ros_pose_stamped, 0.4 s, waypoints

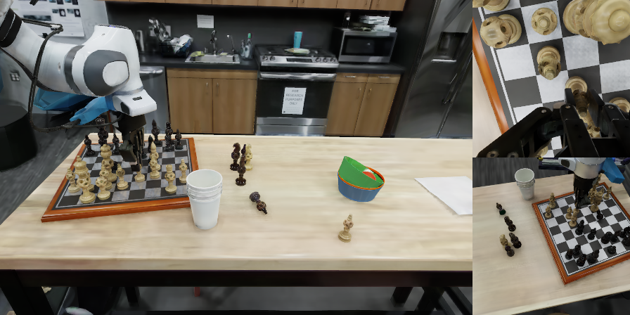R 539 -71 70, 0 0 -100, 98 22 0, 20. Camera -66 -458 481, 85 16 -49, 20 -98 3
pose: {position: {x: 0.5386, y: -0.0715, z: 0.0695}, orientation: {x: -0.626, y: -0.780, z: 0.000, w: 0.001}}
gripper: {position: 0.0205}

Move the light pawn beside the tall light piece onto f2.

pose: {position: {x: 0.5167, y: -0.0793, z: 0.0719}, orientation: {x: -0.616, y: -0.788, z: 0.000, w: 0.001}}
gripper: {position: 0.0005}
